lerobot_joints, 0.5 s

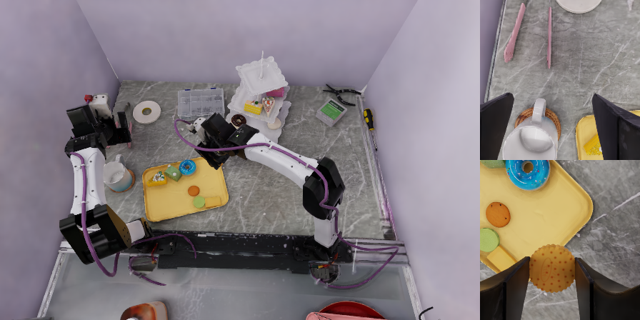R joints 54 111 97 -42 -4 -3, 273 82 142, 28 49 -82, 85 -52 -2, 47. L joints 24 71 60 -30 11 9, 326 423 193, 76 13 -64, 17 -99 0, 82. Camera -161 -13 972, 46 1 -89, 4 -100 1
{"right_j1.pos": 53.9, "right_j2.pos": 110.7, "right_j3.pos": 96.9, "right_j4.pos": -42.0, "right_j5.pos": -3.6, "right_j6.pos": -3.4, "right_grip.pos": 52, "left_j1.pos": 24.2, "left_j2.pos": 70.9, "left_j3.pos": 59.9, "left_j4.pos": -30.0, "left_j5.pos": 10.8, "left_j6.pos": 9.4, "left_grip.pos": 91}

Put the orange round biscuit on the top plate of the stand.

{"right_j1.pos": 37.8, "right_j2.pos": 100.9, "right_j3.pos": 98.3, "right_j4.pos": -42.3, "right_j5.pos": -8.0, "right_j6.pos": -6.5, "right_grip.pos": 40, "left_j1.pos": 24.2, "left_j2.pos": 70.9, "left_j3.pos": 59.9, "left_j4.pos": -30.0, "left_j5.pos": 10.8, "left_j6.pos": 9.4, "left_grip.pos": 91}
